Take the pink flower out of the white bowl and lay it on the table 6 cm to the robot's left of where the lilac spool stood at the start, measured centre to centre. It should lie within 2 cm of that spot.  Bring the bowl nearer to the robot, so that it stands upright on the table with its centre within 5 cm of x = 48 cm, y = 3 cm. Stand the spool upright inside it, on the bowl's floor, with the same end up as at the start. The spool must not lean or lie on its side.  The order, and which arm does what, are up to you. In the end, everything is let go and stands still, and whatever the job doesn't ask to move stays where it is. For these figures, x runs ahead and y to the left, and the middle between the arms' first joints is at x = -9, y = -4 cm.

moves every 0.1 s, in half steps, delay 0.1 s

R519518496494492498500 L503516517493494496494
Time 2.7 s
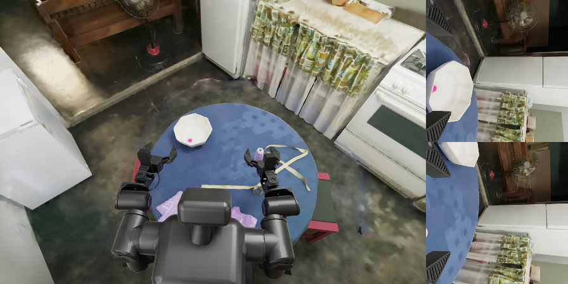C557 R557745401490530595600501510108e563769274 L440745408519528594598499480108e424773283

R540536491486484496500 L505534532484488492494
R580562484476476489500 L515556556474482485483
R599576482472466488500e652442474 L519568575467476480485e550492601
R617584480468468486500e659418467 L527576585465474477476e524482605
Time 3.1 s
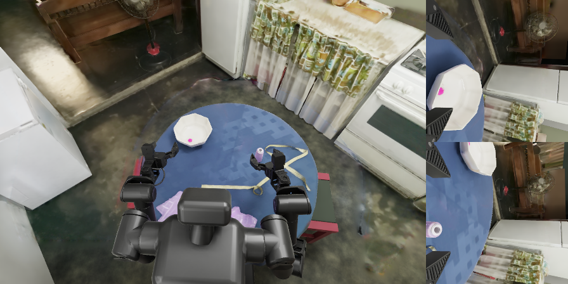C557 R564754399475542587596500528108e576764273 L441754416512541591599489492098e431773293

R619588476468468483500 L508586592461468479482
R589568482475474488500 L513592593458468477477e502470600
R567554487481484492500 L516592590459468475484e500464597
R532528492491492496500 L512572568468478483485
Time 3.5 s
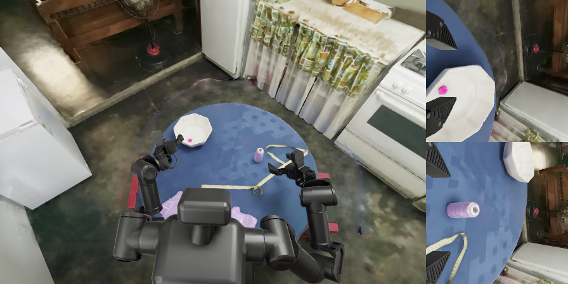C557 R583768395461559571588500548108e601749269 L445770433502562579595474518072e434769312

R514512497 L512548544480488491491
L506518523492494494495
L503506507
hold
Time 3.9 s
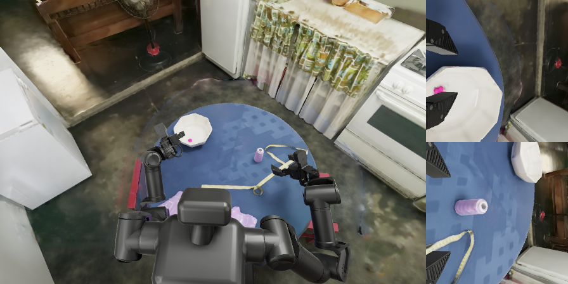C557 R586770395461562568587500550108e604746269 L447779441500571570591472529061e436764321

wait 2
L489514517
L476532532
L477550545e446488516
L493558553e448484523
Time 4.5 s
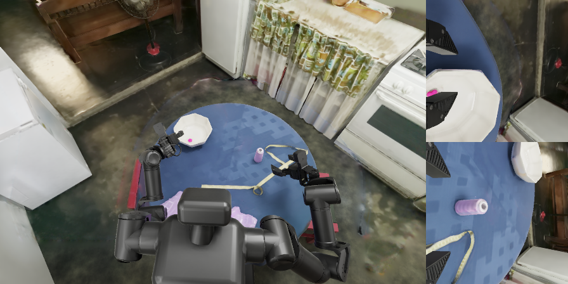C557 R586771395461562568587500550108e604746269 L444783446500571571591471529061e432764323

L502552540
L504536527
L500514514500502500460
L498504503500502500460e483496503
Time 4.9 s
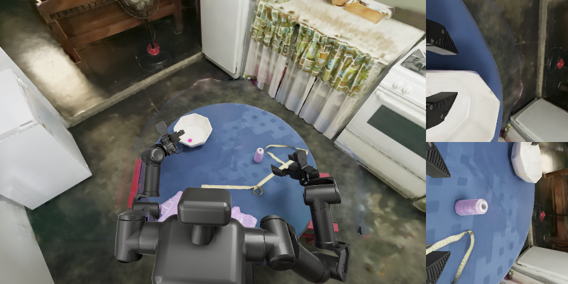C557 R586771395461562568587500550108e604746269 L444791453500571570591471529056e426761326

L497500501500500500460e484498502
L497502501499500502467
L500500500500500500478
L498500499500500500490
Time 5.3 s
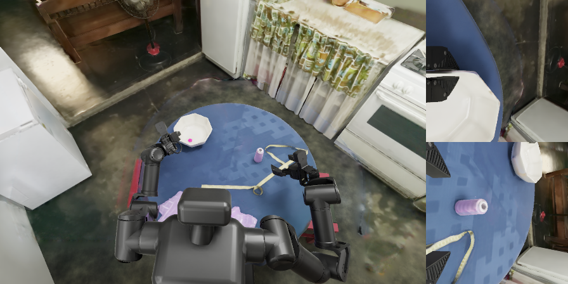C557 R586771395461562568587500550108e604746269 L444792453501571570591471529007e425761327

hold
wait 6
L507476486
L513454470
L526456450
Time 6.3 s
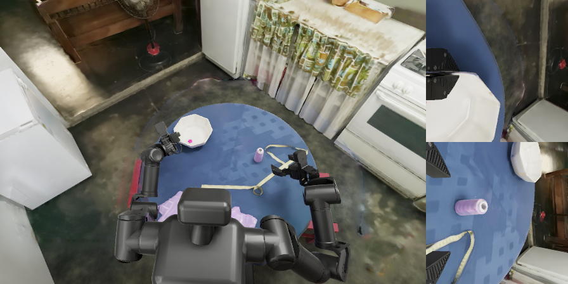C557 R586771395461562568587500550108e604746269 L444791451500572569591472529005e425761326

L535466434e486526449
L539484420e477530437
L537492416
L541498417
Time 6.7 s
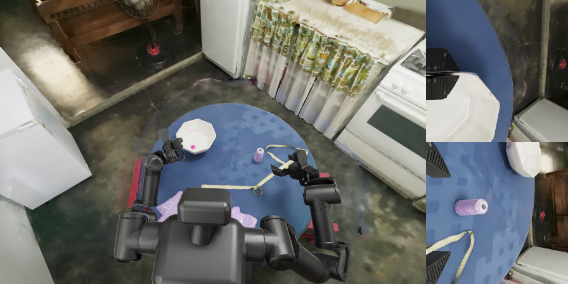C557 R586771395461562568587500550108e604746269 L449786438500572569591472530005e423766317

L542498422
L530510445e467510452
L518520466e453502469
L504520486
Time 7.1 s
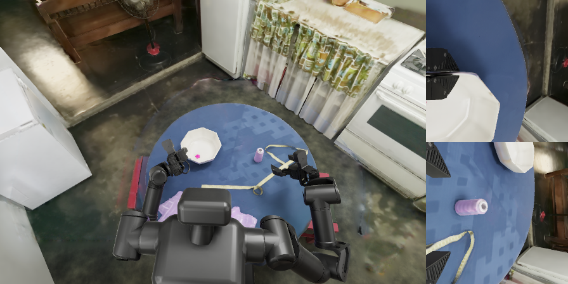C557 R586771395461562568587500550108e604746269 L457788422501572569591471529005e422770304

L509512497
L506504502502500501539
L502502501502500501539e486496503
L503502499500500500531e485496504
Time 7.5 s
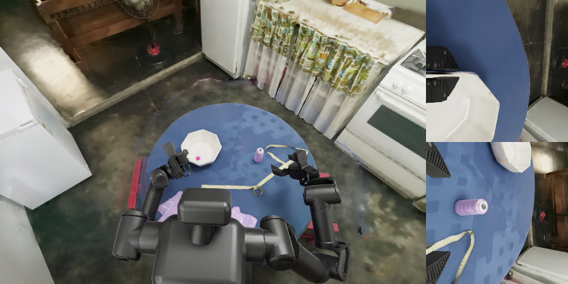C557 R586771395461562568587500550108e604746269 L457791421500571570591471529020e419770302

L498504499499500502513
hold
L497504501
hold
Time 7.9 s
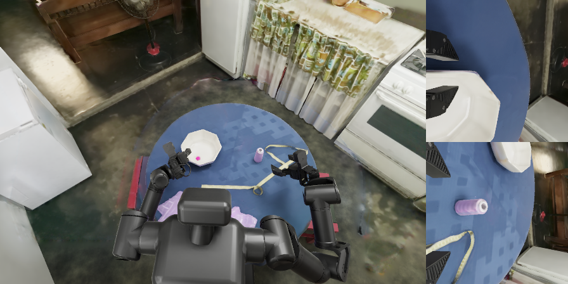C557 R586771395461562568587500550108e604746269 L457791420501571570591471529041e417770302

hold
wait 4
L499480480
L500462461
L501440448
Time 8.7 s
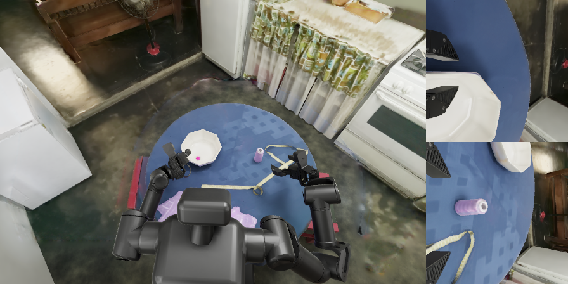C557 R586771395461562568587500550108e604746269 L457789418500572570591472529042e417770301

L499432437e478498478
L511446452497514505500e466488511
L522468471488528511500
L528480490482540517500
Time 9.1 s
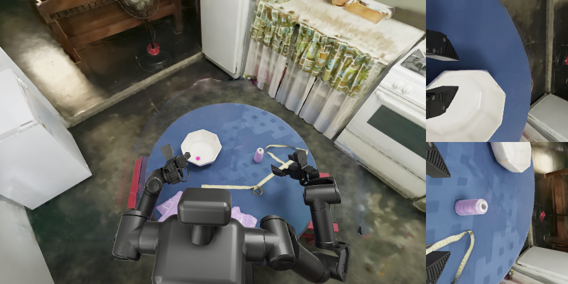C557 R586771395461562568587500550108e604746269 L459779406503574567594475524042e411768302

L532486502479548520500
L532490507478550522500e403392627
L530494506478550526500e429382624
L531496504479550524500
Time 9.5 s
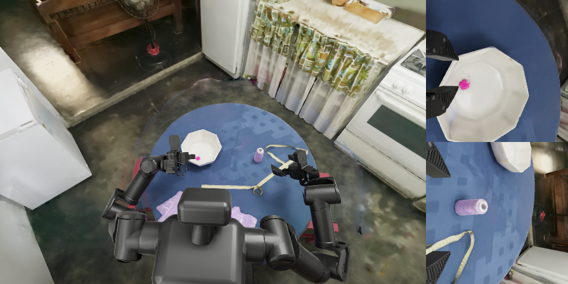C557 R586771395461562568587500550108e604746269 L466777405513584552599487496042e400756320

L533494505480548523500
L522494507484534516500e511420577
L514494507489524512500
L505500503494512508500
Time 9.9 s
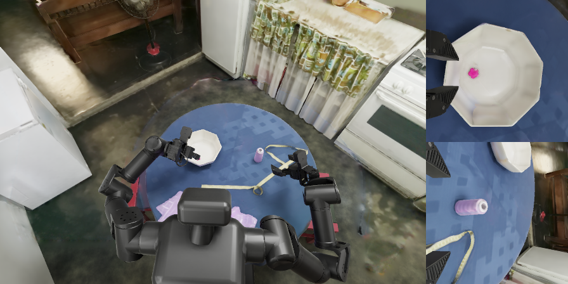C557 R586771395461562568587500550108e604746269 L473776405515593533593498463042e399737340

L505500503
Le494492501
L504500498e493492500
hold
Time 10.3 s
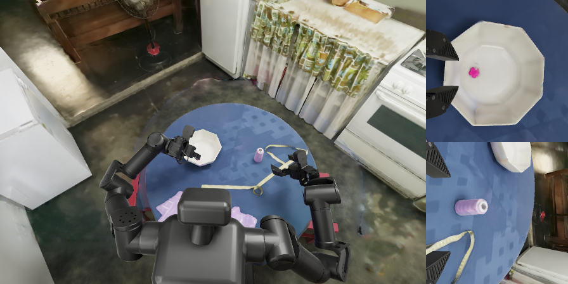C557 R586771395461562568587500550108e604746269 L473777405513594531592500461042e400734343

hold
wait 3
L504522515
L510546531
L517576540
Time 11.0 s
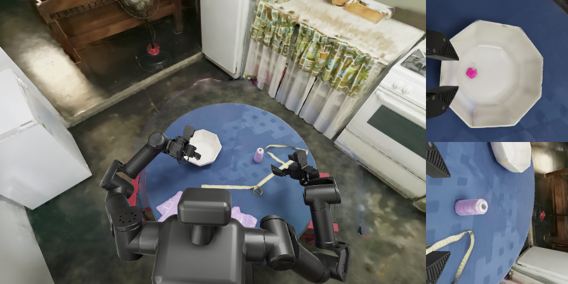C557 R586771395461562568587500550108e604746269 L474779407513594532592501460042e401734343

L519594547e531508511
L514588533e522504507
L503568524
L507546512
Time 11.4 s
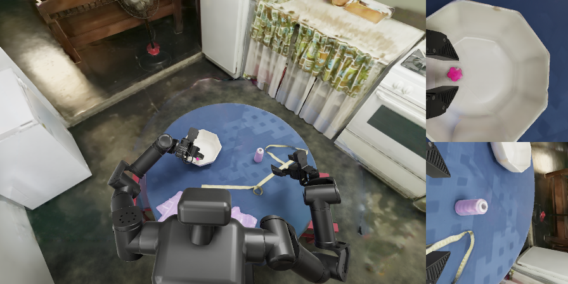C557 R586771395461562568587500550108e604746269 L477796416514594532592500460042e407736345

L504532505
L502520504
L502516501
L502510501
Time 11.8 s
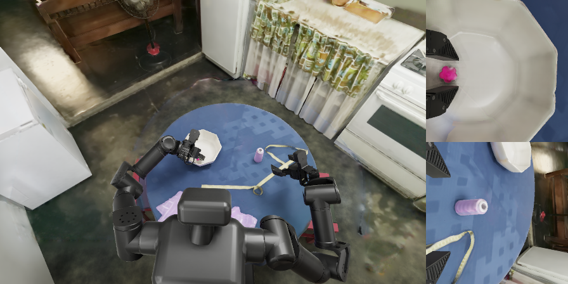C557 R586771395461562568587500550108e604746269 L478802418513594532592500460042e409737345

L501506498
hold
hold
hold
L500502500500500500460
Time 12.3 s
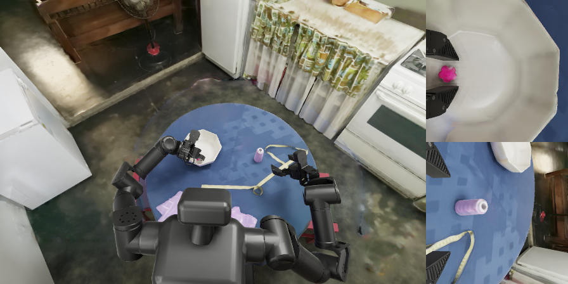C557 R586771395461562568587500550108e604746269 L478802418513594531592500460042e410737345

L500502500500500500460
L500500500500500500469
L498502499500500500474
L498502499500500500474
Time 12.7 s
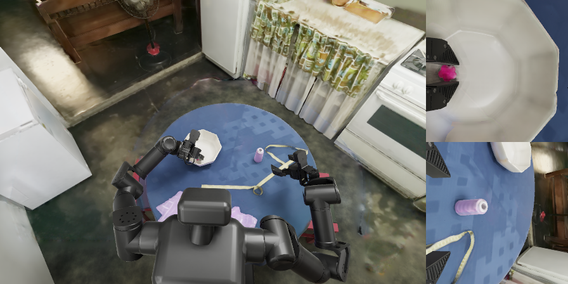C557 R586771395461562568587500550108e604746269 L478802418514594532592500460027e410737345

L498502499500500500474
L506472499
L514442497
L544404503502502497490
L568386502505506496490
L595400501511520491490
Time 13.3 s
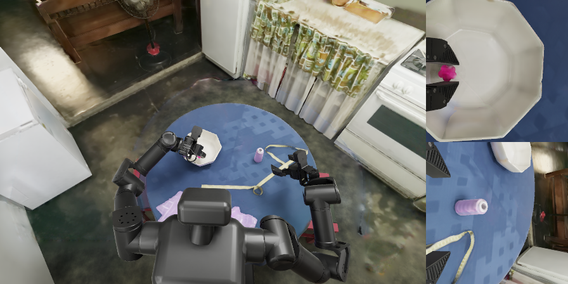C557 R586771395461562568587500550108e604746269 L484790416514594531591499459027e412735348

L611424500517530485490
L625456493519540482490
L634478491522546478490e528494509
L633506485522546478490e517500504
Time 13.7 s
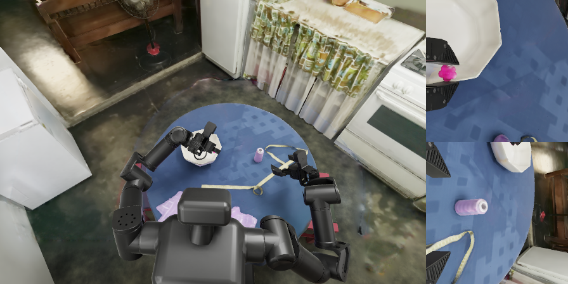C557 R586771395461562568587500550108e604746269 L504778416529589536581497442027e420731352

L628524485523546480490
L623548479519544482490
L612564481517538485490
L580562484511526491490
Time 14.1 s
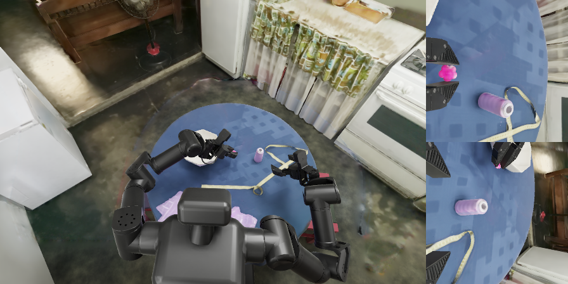C557 R586771395461562568587500550108e604746269 L531782414555576535557497418027e424732352

L554552488506518494490
L526524498504508498490
L507508500
L502496501
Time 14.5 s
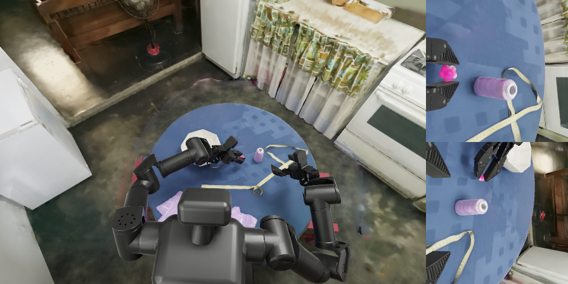C557 R586771395461562568587500550108e604747269 L543793412563571531545500411027e431735351

L502496501
L503494502
L502496501
L502496501
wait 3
R485510512 L520512509
R472520524 L541526518
R460526531 L542540516
R459528535 L531546518
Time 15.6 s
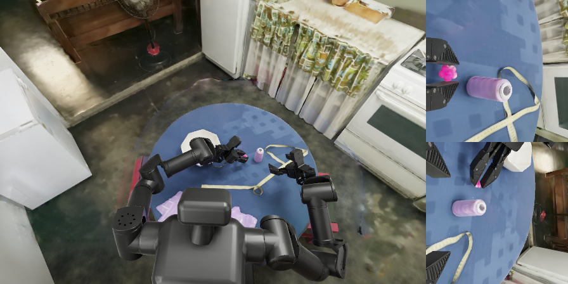C557 R582773398461562568587500550108e603748272 L549795414564570532545500411027e436735351

R459526533 L517538514
R462524532 L508528506
R476512518 L503522502
R491504506 L504520501
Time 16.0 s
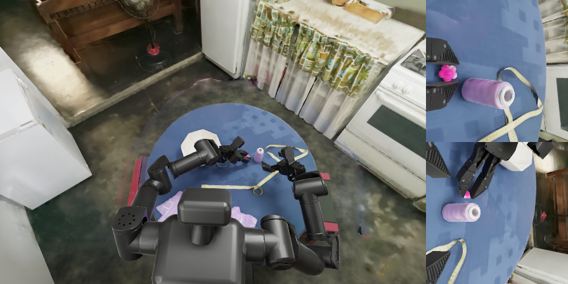C557 R576778404461562568587500550108e601750277 L553800417563570532545500411027e443735351

L503512499500502500514
L499506497500502500511
L497506498499500502508
L497506498
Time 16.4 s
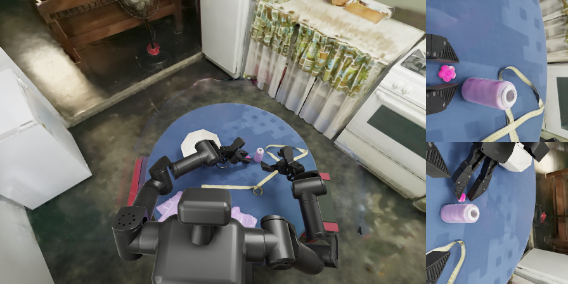C557 R575778404461562568587500550108e601750278 L554802417564570532545500411035e445735350

L498504499
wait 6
L482480491
L462460482
L430438479
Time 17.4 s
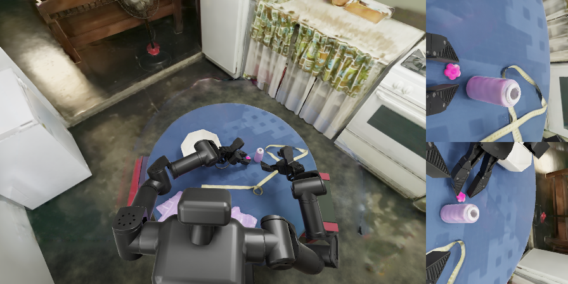C557 R575778405461562568587500550108e601750278 L551801415563572531545500411036e440735350

L412428473
L397430474
L395432473502500497500
L390438474501494498500
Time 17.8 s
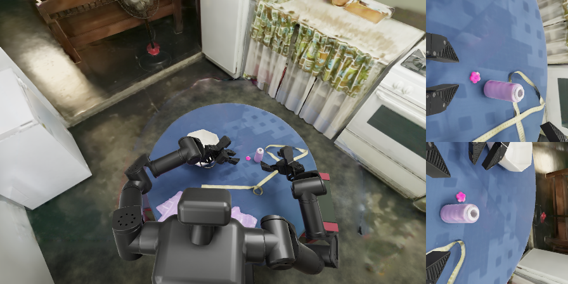C557 R575778405461562568587500550108e601750278 L531789410563571531545499411036e418734350

L391444473502492501500e401500460
L389446471502488501500e407502452
L386448472501484498500
L382454474500482500500
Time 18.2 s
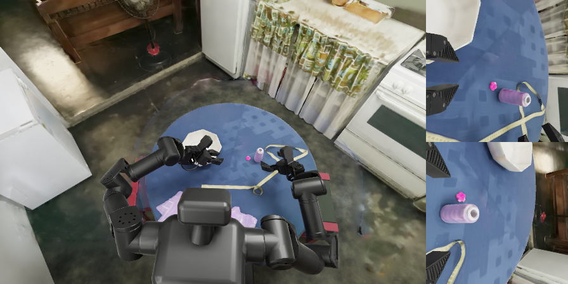C557 R575778405461562568587500550108e601751278 L508778404560572535552499415036e397732342

L382458474501480503500
R487518520500500500490 L381458476501478503500
R475536541500500500490 L381458473501478503500
R462550554499498502479 L384460475501478503500e427462422
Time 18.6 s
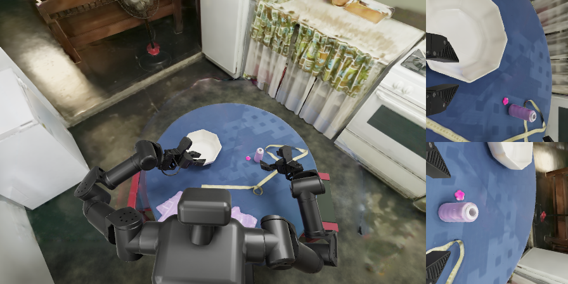C557 R573781407461562568587500550105e600751280 L483770398553573543564499423036e379726329

R459556561500498500483 L389462476501478503500e434452419
R468544548500500500488 L417472483501484503500
R476530532499500502495 L442480490502488501500
R489512517500500500460 L474490492
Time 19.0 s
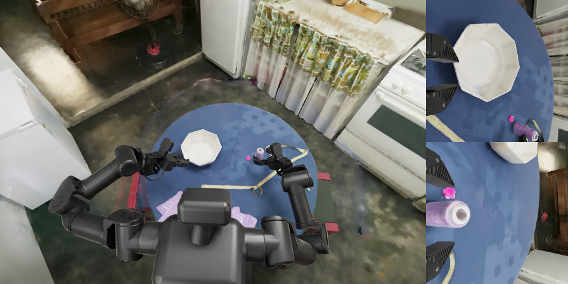C557 R567790418461562568587500550085e596754289 L463764394545574549574499433036e367717316

R495504504500498500460 L491498499
R499498502500500500460 L501498498
R502500501500500500460
R500500500500500500460
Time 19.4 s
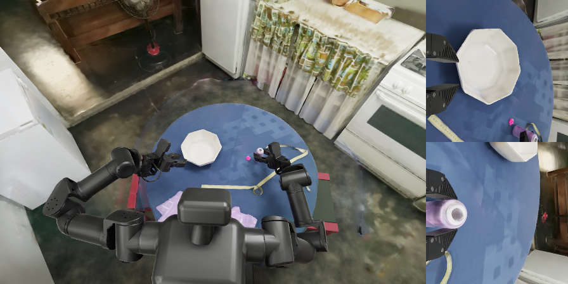C557 R566791419461562568587500550045e595754290 L461763393544574550575499434036e365715313

R500500500500500500460
R500500500500500500460
R500500500500500500460
hold
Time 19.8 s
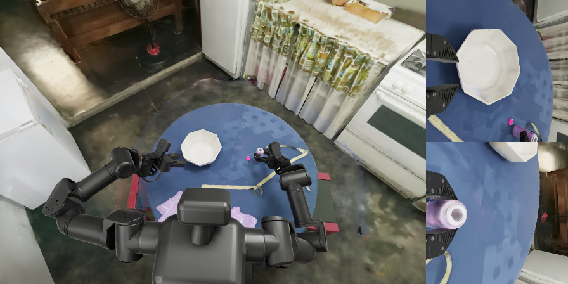C557 R566791419461562568587500550044e595754290 L461763393544574550575499434036e365714313

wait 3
R490470501
R482442502
R452406511
R430392515
R397396520504494501490
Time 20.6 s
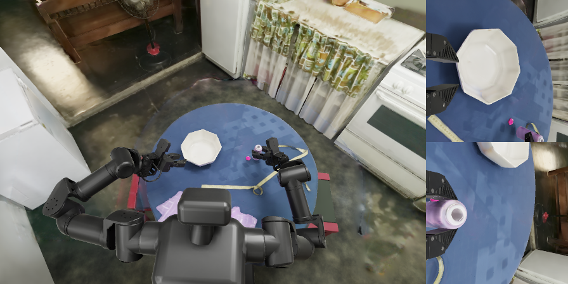C557 R560781419462563567587500549044e593754296 L461763393544574550575500434036e365714312

R383412523504490501490
R368442520503488502490
R361462520503488502490
R358482518502486501490
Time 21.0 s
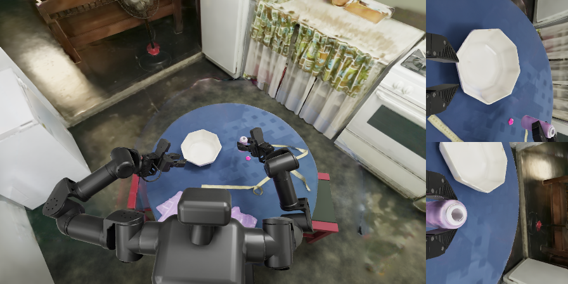C557 R537767423458562566584500554044e584754311 L461763393544574550575500434036e365714312

R358492518502484501490
R361498517500486500490
R359498516500486500490e444482551
R362496516502486501490e449478550
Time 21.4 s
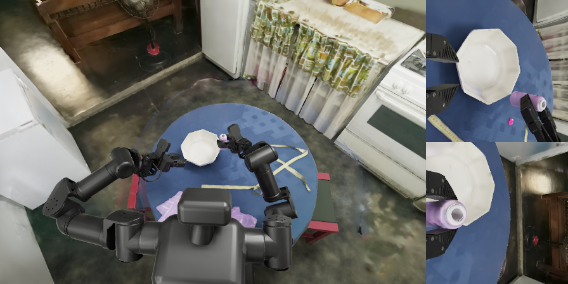C557 R508766426452562562579500562044e570754321 L461763393544574550575500434036e365714312

R372498518500486500490
R401498511499490502490
R431496509500494500490
R471498507e496486514
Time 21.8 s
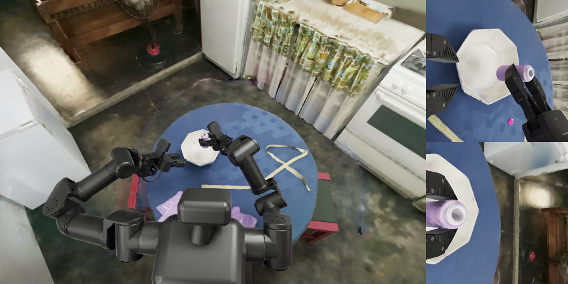C557 R486766429447562558574500568044e561750329 L461763393544574550575500434036e365714312

R489496502e509490508
R505498503
hold
hold
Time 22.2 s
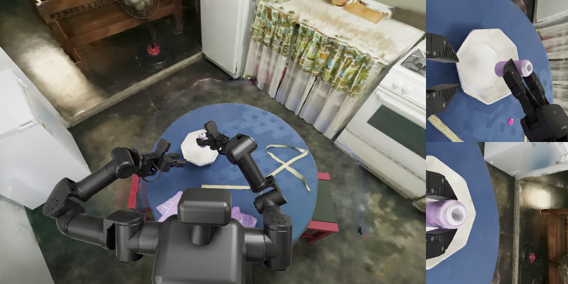C557 R483766429447562557573500568044e560749331 L461763393544574550575500434036e365714312

hold
R495522504
R491546506
R490580501
R487592501e517512482
R492584497e519508486
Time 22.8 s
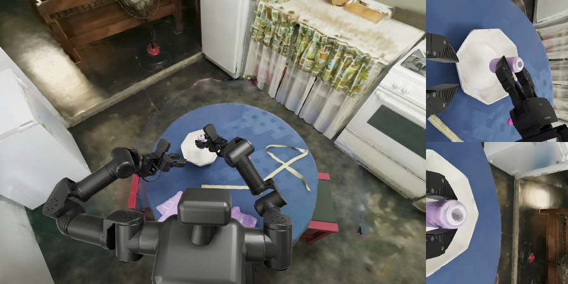C557 R481775431446561558573500568044e561750329 L461763393544574550575500434036e365714312

R503570499
R501542498
R502530497
R501518498
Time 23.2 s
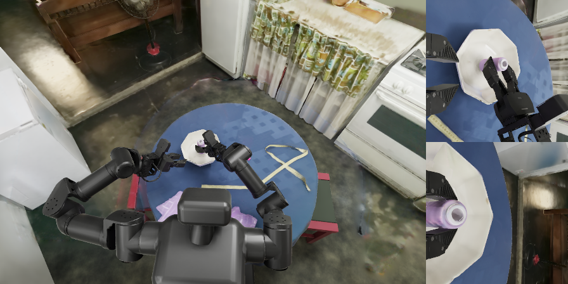C557 R480786431447562557573500568044e563752327 L461763393544574550575500434036e365714312

R501518498
R501512498e512494503
R501506498e514494504
R503502502
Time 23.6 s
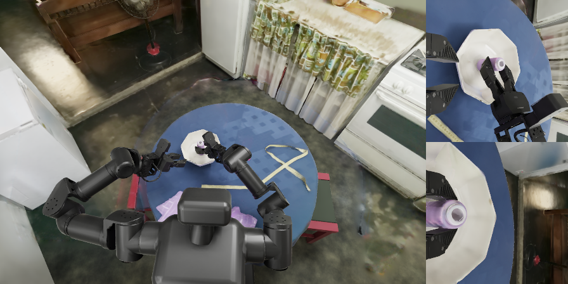C557 R480789431446562557573500568044e564752326 L461763393544574550575500434036e365714312

hold
hold
hold
R501502498500500500532
R501502498500500500532
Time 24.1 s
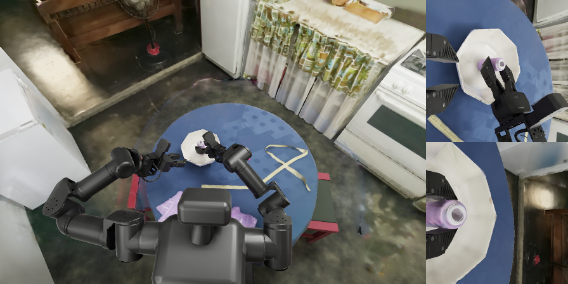C557 R480789431446562557573500568044e564751327 L461763393544574550575500434036e365714312

R500500500500500500529
R500500500500500500514
hold
hold
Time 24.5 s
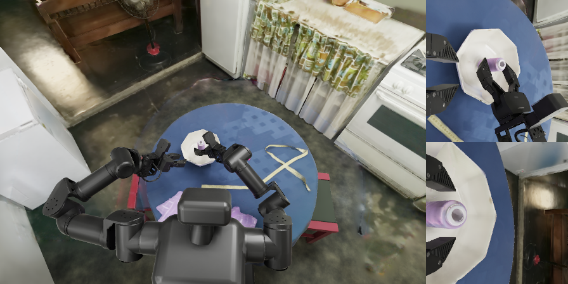C557 R480789431446562557573500568074e565751327 L461763393544574550575500434036e365714312

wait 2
R513486487
R526470472
R543444461
R550426451
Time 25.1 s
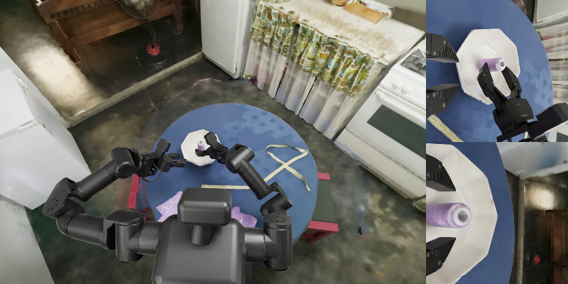C557 R484785426446562557573500568074e568752325 L461763393544574550575500434036e365714312

R551414452
R550416454
R538432468e529492496
R529450478e526488501
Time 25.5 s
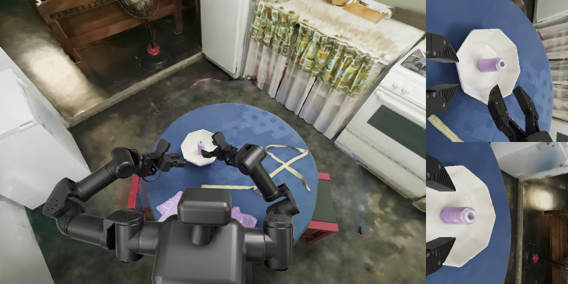C557 R492771417446563557573500569074e574752322 L461763393544574550575500434036e365714312

R518474491
R509488501
R503496502
hold
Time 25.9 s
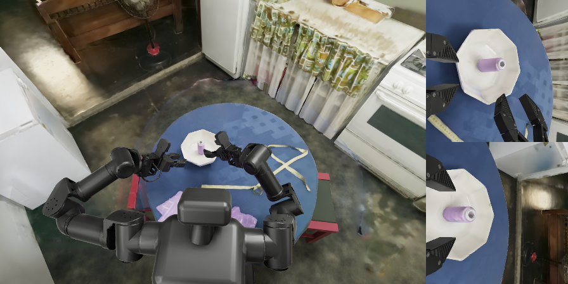C557 R496765414446562557573500568074e577751322 L461763393544574550575500434036e365714312

hold
hold
hold
hold
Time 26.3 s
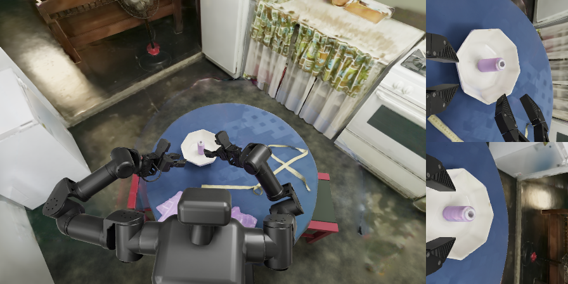C557 R496765414447562557573500568074e577751322 L461763393544574550575500434036e365714312

hold
hold
hold
hold
